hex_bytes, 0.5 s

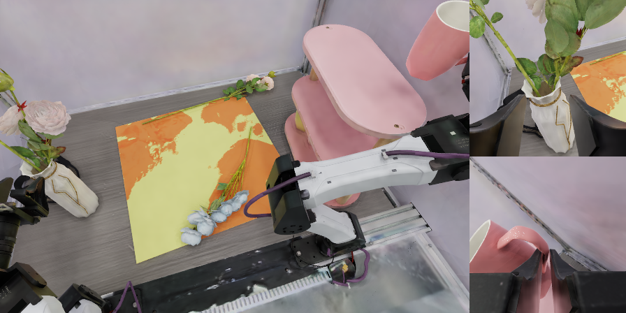R 418 261 385, 40 -17 90, 72 66 -19, 9. L -433 451 252, -14 -10 98, 97 20 16, 49. Camera 736, 0 82 57, 100 0 0

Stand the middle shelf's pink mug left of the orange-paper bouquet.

5C95C18AA98369682FFFF8008008008008008006BF
